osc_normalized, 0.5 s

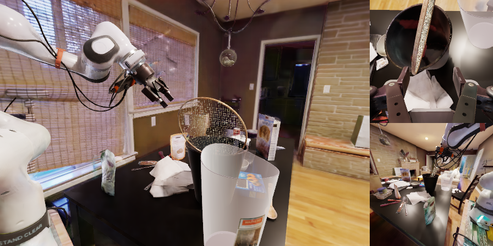R 464 -67 465, 50 -43 -75, -84 -44 -31, 62. Camera 0 -607 532, 70 68 -21, 70 -72 1

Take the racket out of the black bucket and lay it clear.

[0.095, -0.042, 0.016, -0.004, -0.100, -0.187, -0.41]
